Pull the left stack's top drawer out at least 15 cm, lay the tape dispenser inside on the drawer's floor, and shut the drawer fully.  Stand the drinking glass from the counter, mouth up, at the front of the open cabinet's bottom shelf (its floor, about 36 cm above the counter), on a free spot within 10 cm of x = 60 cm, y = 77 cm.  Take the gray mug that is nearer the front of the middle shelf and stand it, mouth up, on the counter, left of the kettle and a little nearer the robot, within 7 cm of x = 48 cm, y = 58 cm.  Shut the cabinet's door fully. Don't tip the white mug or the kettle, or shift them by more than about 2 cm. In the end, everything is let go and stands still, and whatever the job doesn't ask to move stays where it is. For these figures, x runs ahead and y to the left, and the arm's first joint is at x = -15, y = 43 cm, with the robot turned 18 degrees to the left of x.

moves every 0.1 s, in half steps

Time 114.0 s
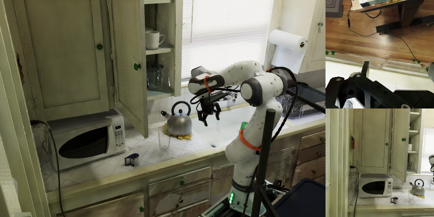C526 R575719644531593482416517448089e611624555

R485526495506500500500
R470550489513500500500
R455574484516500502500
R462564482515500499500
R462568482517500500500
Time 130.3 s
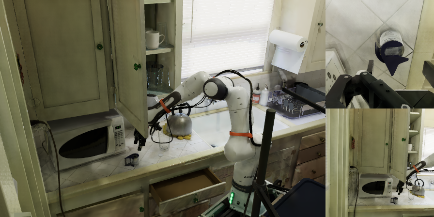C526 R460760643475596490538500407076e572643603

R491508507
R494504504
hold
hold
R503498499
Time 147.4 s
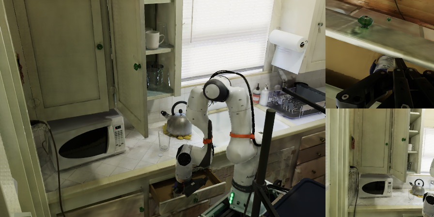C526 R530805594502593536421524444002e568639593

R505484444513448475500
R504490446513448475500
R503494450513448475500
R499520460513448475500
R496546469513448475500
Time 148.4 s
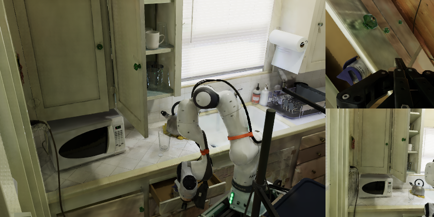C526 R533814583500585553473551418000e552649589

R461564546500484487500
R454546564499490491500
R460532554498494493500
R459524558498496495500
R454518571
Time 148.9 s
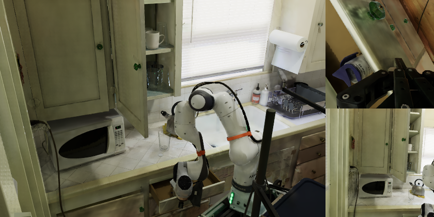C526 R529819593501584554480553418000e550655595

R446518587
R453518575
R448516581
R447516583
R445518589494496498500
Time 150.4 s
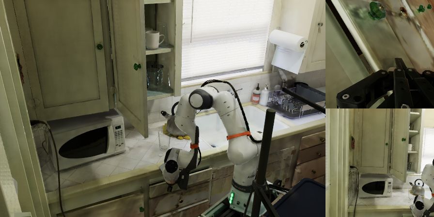C526 R514819626501584555480554418000e555657605

R474520527494496500500
R474520525
R474520527
R474520527
R475520523
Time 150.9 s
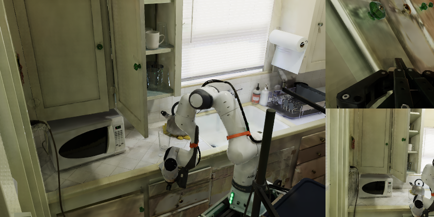C526 R512819629501584554480553418000e555658606

R478520520
R480520514
R481520510
R482520509
R482520509
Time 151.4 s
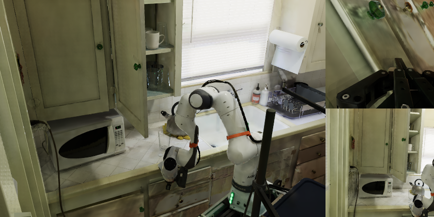C526 R512819630501584554480553418000e555658606

R484518509
R488514511
R490510511
R492506512
R493504513
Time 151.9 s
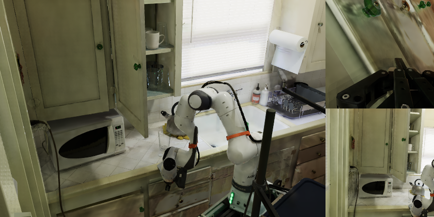C526 R510821630501585552481551416000e555660607

R493502513
R493500513
R493500513
R493498513
R495498513
R509468482504498499500
R524436451
R527410446508488490540
R533388442512478483540
R536380458517470474540
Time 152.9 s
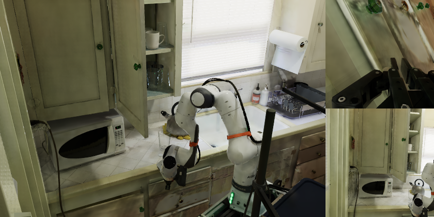C526 R510814625500585553489552416018e557654603

R538378471521464469540
R538382482525460466540
R539386486525460464540
R538390488525458464540
R538392488523458464538
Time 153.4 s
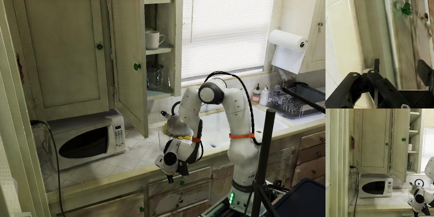C526 R511797625500578562521561423065e564641591

R537394490523458464528
R536392494525460464519
R535398497526460462510
R535404497526460462500
R534416501526462462500
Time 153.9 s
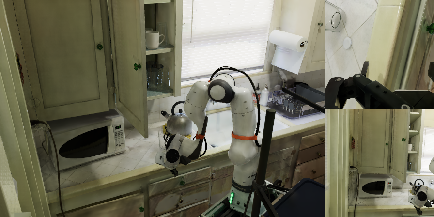C526 R511781627497570571553561441089e571633582

R532426505526462462500
R530438511526464462500
R526446516528464463500
R520456522528464461500
R517464525528464461500
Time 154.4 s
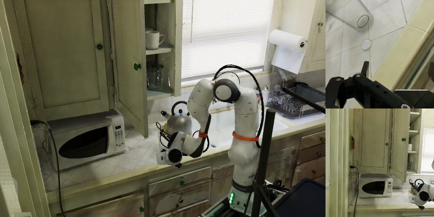C526 R512772632495561579577553465089e575630577

R513474530528464461500
R511482534528464461500
R511492540527466461500
R511502542527466459500
R508508543527468459500
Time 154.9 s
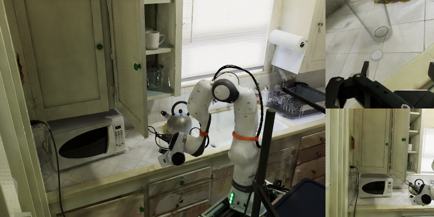C526 R511768641488549587593536492089e574631579

R504510544527468461500
R503512527518478472500
R500510523517480474500
R498508523515480476500
R498506523517480476500
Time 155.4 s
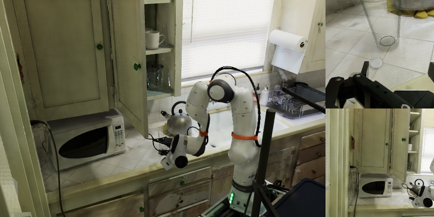C526 R510768648483541590598517511089e571634583

R501506515512486483500
R504506512510488484500
R504506508509488486500
R503506510511488487500
R503506510511488487500
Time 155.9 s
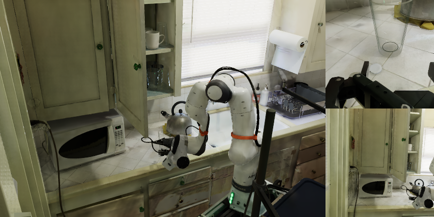C526 R509768652479537591598507520089e570635585

R503508510512488485500
R504508508508490488500
R504506501505494491500
R505506498
R505504493
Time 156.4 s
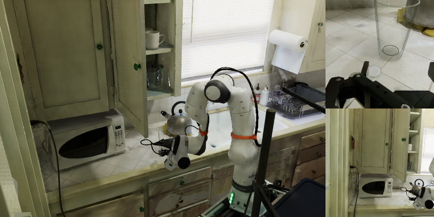C526 R509769655477535591597500524089e569636586

R507506492
R507506492
R508506490
R507504492
R507502492
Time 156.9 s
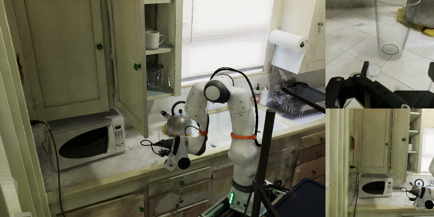C526 R509769655478535591597499524089e569636587

R505500491
R503498492
R500498494
R499496496
hold
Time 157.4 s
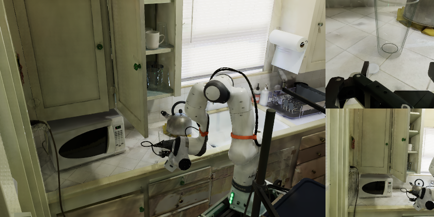C526 R510770654477535591597499525089e569636587

hold
hold
hold
R495506528
R486514557
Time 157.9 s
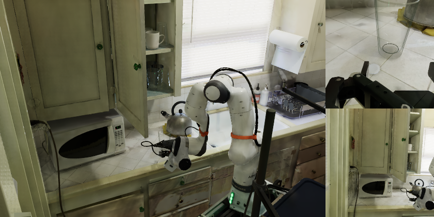C526 R509769654476534591597500525089e569636587

R488518559
R483530579
R480544586
R479544571
R479546573494502498500
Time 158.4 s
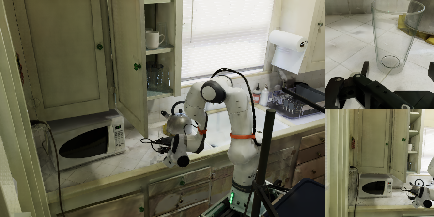C526 R507770666476531592597500525089e567640593

R478546575492502497500
R475542578492500497500
R476538581492500497500
R479536579493500495500
R480534576493500495500
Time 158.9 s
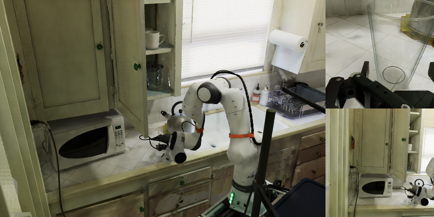C526 R504773678476531592597502525089e565644599

R482532564494500494500
R483530554494500494500
R487528536494500494500
R492526523494498494500
R495524515494498494500
